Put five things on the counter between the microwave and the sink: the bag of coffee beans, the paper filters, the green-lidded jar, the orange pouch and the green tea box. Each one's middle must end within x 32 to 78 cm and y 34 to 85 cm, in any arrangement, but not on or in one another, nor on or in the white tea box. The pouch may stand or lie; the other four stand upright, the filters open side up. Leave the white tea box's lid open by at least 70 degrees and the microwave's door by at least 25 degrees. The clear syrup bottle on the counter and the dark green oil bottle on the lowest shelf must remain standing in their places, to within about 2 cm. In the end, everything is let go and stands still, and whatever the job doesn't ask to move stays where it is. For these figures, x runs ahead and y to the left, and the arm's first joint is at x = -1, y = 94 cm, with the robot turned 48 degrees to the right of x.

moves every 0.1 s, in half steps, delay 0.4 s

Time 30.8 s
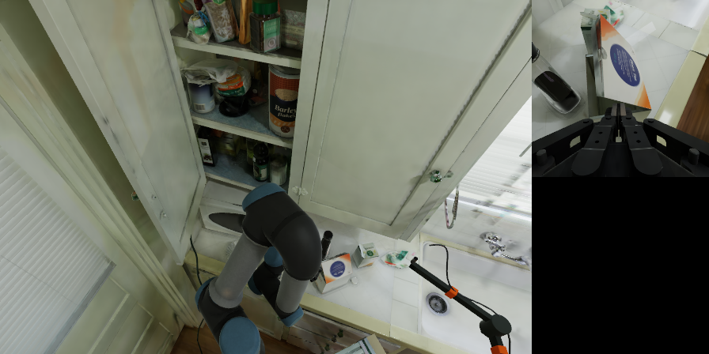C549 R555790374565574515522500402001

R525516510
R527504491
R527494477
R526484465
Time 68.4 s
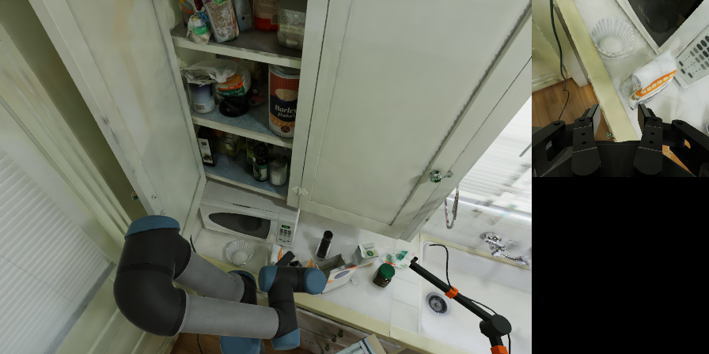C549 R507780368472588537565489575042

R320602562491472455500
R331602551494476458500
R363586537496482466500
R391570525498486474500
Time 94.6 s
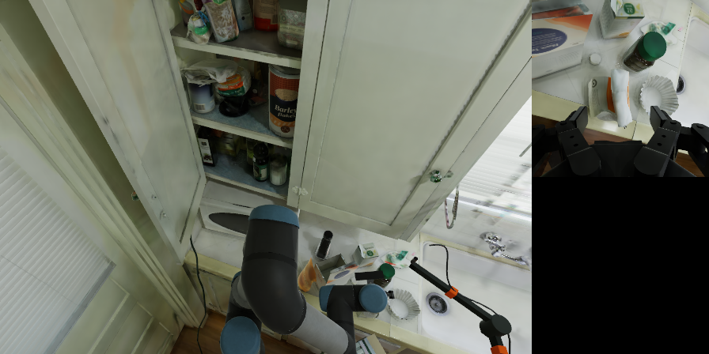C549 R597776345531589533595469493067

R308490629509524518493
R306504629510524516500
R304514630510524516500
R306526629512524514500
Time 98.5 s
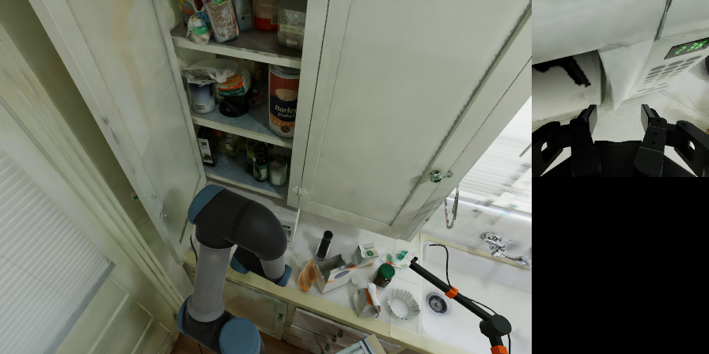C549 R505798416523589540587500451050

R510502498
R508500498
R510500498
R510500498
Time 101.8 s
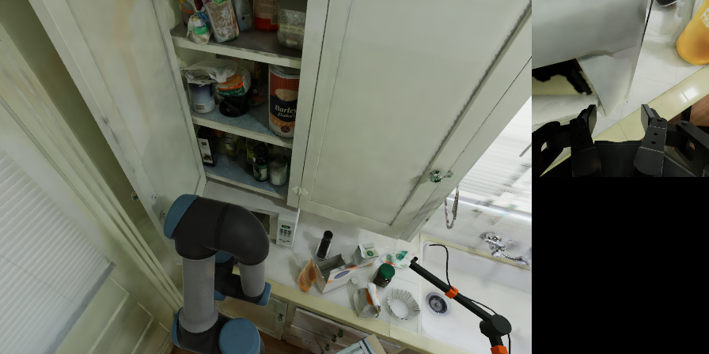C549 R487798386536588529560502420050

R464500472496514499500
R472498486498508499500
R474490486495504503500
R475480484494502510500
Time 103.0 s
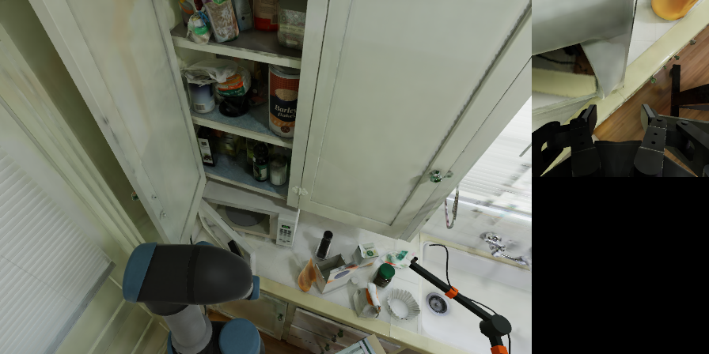C549 R471794373533593517546500411050

R499498494
R501500496
hold
hold
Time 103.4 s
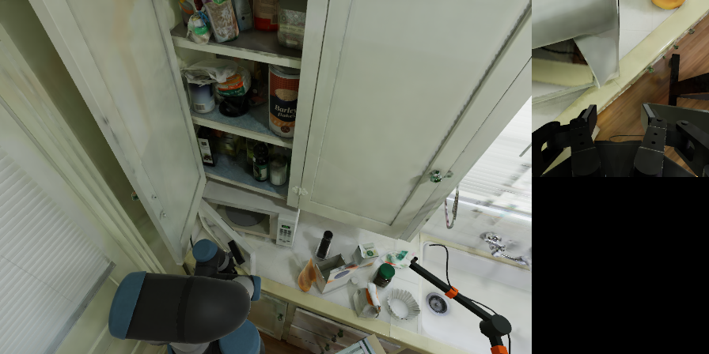C549 R469791370528595514546500411050

hold
hold
hold
hold
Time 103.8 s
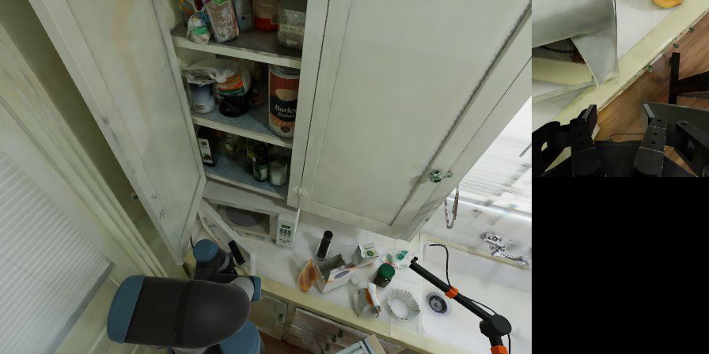C549 R469790370527595514546500411050

hold
hold
hold
hold
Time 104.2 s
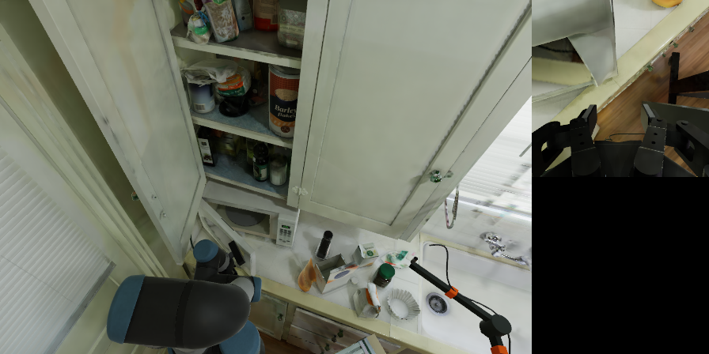C549 R469791370527595514546500411050

hold
hold
hold
hold
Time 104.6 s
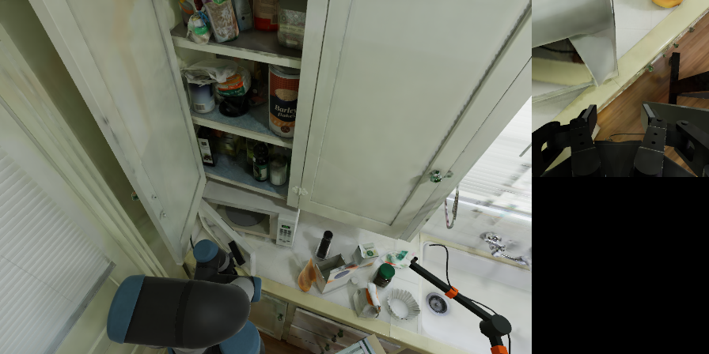C549 R470791370527595514546500411050

hold
hold
hold
hold
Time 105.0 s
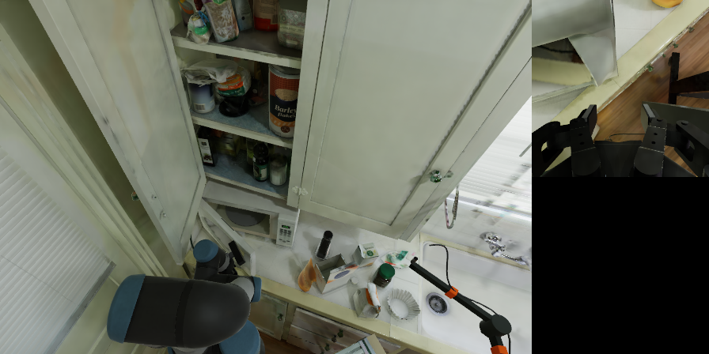C549 R470791370527595514546500411050

done
